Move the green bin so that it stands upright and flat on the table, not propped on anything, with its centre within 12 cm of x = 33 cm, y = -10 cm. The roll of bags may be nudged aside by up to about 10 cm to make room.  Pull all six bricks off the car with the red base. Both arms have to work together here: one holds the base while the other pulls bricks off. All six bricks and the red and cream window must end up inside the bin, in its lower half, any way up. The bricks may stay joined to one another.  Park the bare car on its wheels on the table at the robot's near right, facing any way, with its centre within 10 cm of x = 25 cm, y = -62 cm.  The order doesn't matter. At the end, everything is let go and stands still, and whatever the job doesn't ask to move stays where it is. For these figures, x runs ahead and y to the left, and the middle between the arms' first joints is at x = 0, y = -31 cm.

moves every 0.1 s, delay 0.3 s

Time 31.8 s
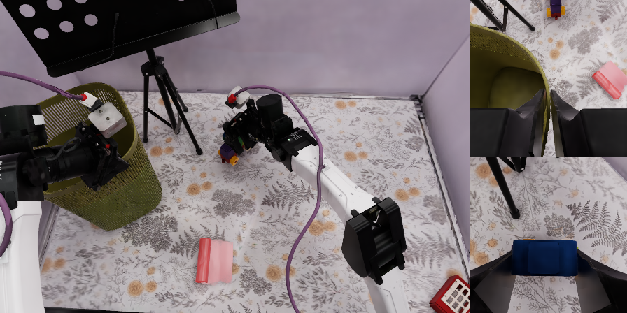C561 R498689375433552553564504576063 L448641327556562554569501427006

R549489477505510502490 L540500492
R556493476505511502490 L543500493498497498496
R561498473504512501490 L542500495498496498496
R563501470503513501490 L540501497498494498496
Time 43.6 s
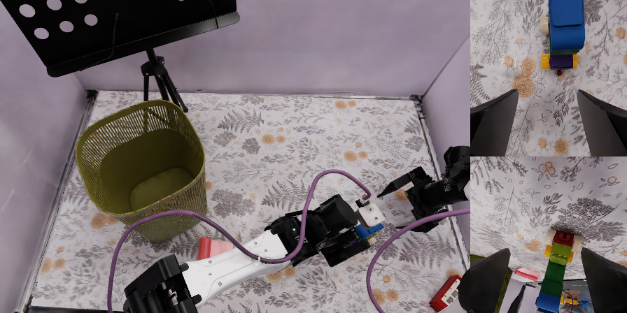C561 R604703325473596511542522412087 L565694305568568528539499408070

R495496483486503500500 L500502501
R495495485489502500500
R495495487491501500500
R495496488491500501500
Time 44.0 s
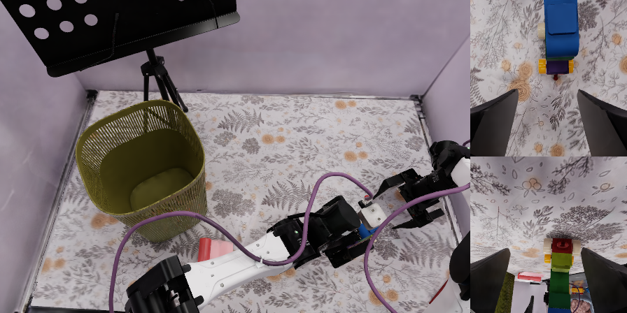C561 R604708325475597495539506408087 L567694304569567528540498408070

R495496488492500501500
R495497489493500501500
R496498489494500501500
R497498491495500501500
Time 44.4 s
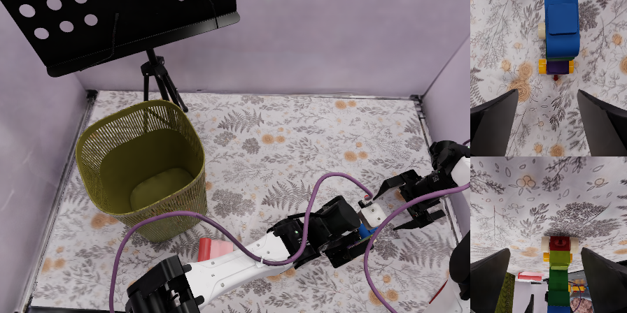C561 R604708324475597493538503408087 L567694304569567528540498408070

R498499495497500501500
R499500498
hold
hold
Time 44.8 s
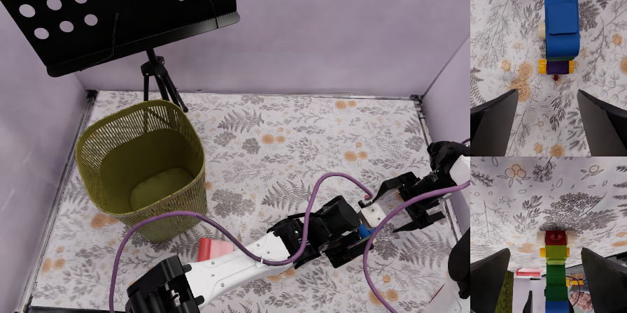C561 R603707321474596488538499408087 L567694304569567528540498408070

hold
R501507496 L505503497500499500500
R501515492501498500500 L511506494499498500500
R493523486 L518510495
R486527482501497500500 L523514496500498500500
R481522486503498499500 L522515500
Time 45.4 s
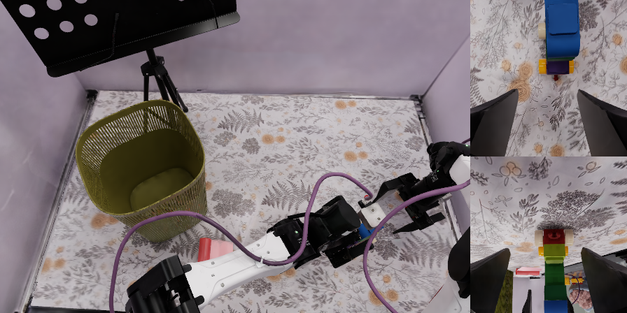C561 R602707321474596487538498408087 L567694304569567529540498408070

R479514492506498498500 L519515504
R482506499508499498500 L519512507
R486504500508501498500 L519510508
R492502502506501499500 L520510508
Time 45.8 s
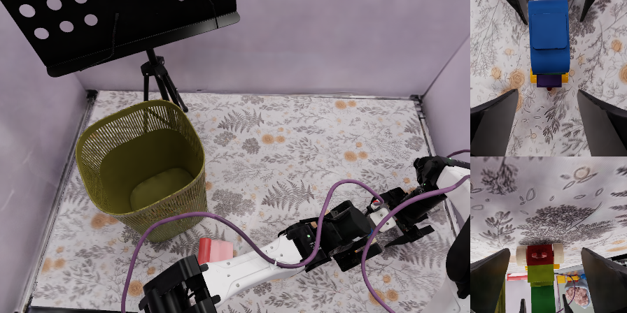C561 R598716313473594480541492409087 L572699303567568529541498409070

R496500502505502499500 L520511508
R498498503505501500500 L518510507
R499498503505501500500 L515509506
R499498502504501500500 L510504503
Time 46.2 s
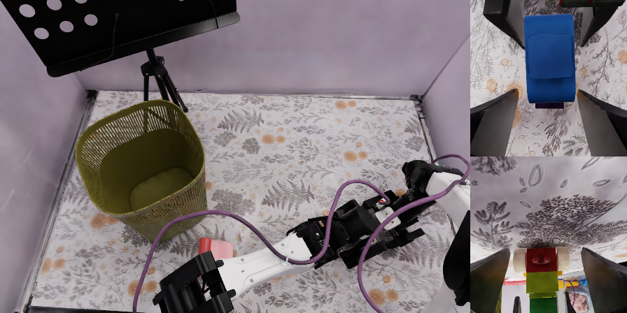C561 R593718312475595482542494409087 L577704306567568530541499409070

R499498501504501500500 L507500502
R499497501503501500500 L504497500
R499497501 L504497500
R499498501 L503498500
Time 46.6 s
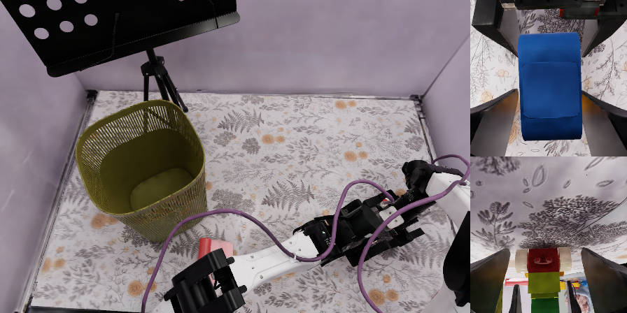C561 R593718313475595484541496409087 L581707307567568530541499409070

L503498500
L503498500
L503498500
L503499500
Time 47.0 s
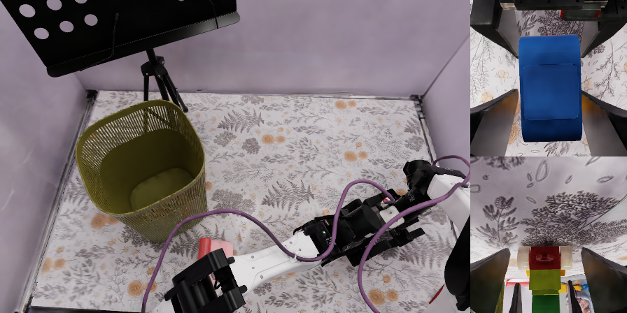C561 R593718313475596487540498409087 L581707308567568530542499409070

hold
hold
L500502498
hold
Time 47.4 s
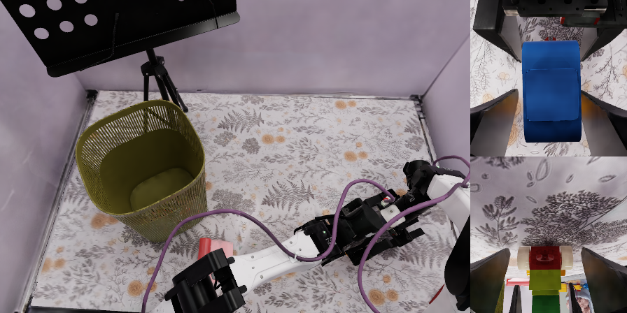C561 R593718313475596487540498409087 L582706308568567530542498409070

hold
hold
hold
R500500499500500500460 L499500500499500500460
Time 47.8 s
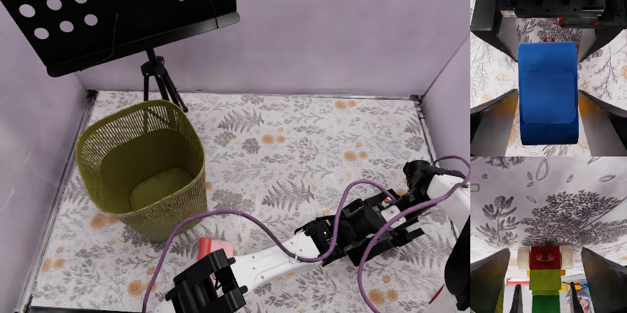C561 R593718313475596487540498409087 L582706308568567530542498409070

R500500499500500500460 L499500500499500500460
R500500499500500500460 L499500500500500500460
R500500499500499500460 L499500500500500500469
R500500499500499500460 L499500501500500500470
R500500499500499500460 L499501501500500500470
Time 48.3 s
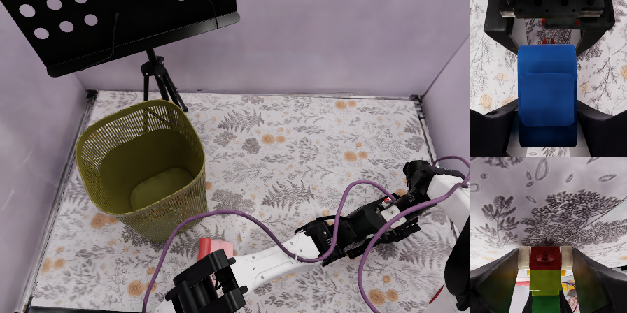C561 R593718313475596487540498408061 L582706307568567530542498409032

L499500500
hold
L498500501497500499490
L498499502493500497490
L498498503488500494490
L498496501483500492490
L498495502480500490490
L497494502478500489490
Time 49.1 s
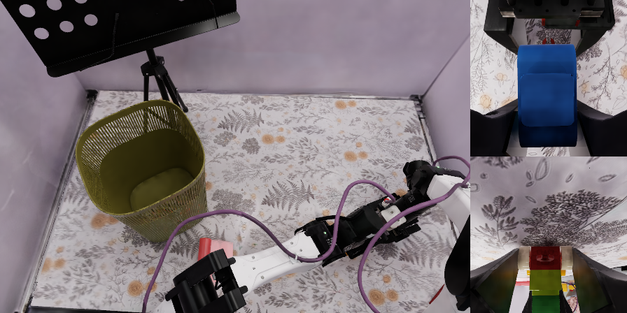C561 R593718313475596487540498408061 L582706307568567529542497409032

L497493502478500489490
L498493502478500489490
L496487501481500489490
R502500500 L494481499483500490490
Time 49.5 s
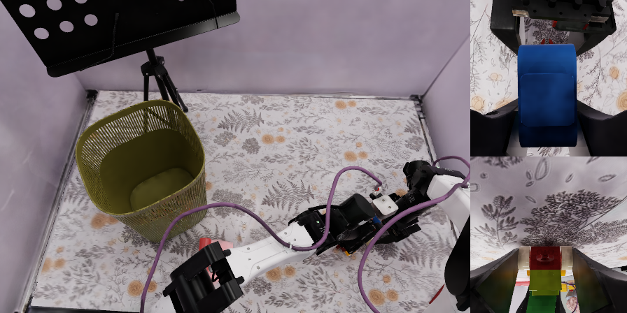C561 R593718313474596487540498408061 L582706308573565519541479411031

R503500500 L492472496491500493490
R503500501 L488463493497501497490
R503500501 L487459491501501499490
R501500501 L487456491503501499490
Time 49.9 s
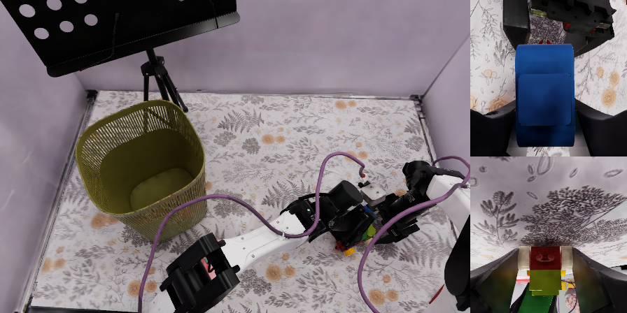C561 R592718313473595487541499409061 L581705309578562509540462417031

L490462493503501499490
L490473496
L491484496
L492488496
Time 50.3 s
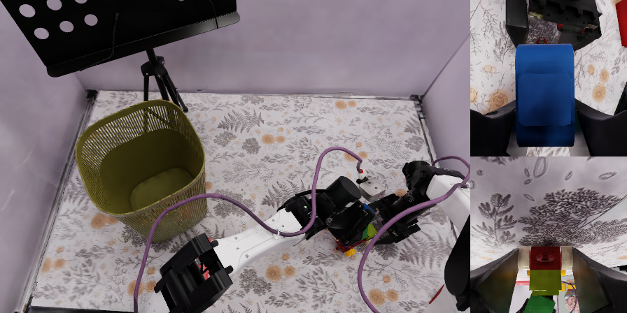C561 R593718313475596486541498409061 L579698308579561508540459418031

L493487497
L493486497
L494486497
L496486498
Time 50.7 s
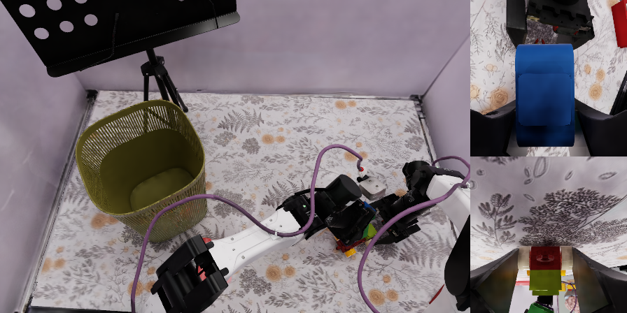C561 R593718313475596486541498409061 L578696308579561509541459418031

L498490499
L499498500
L500505500
L500507500
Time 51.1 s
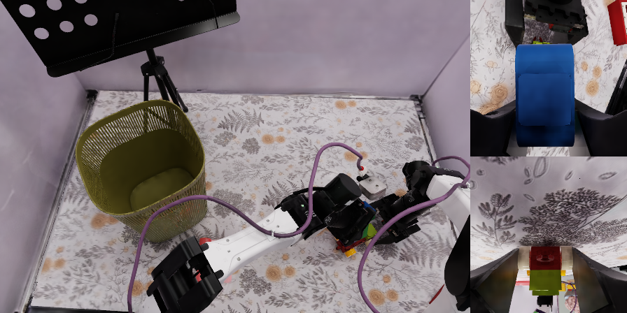C561 R593718313475596486541498409061 L577693307579561509540460418031

L500506500
L500506501
L501506500
L501506500
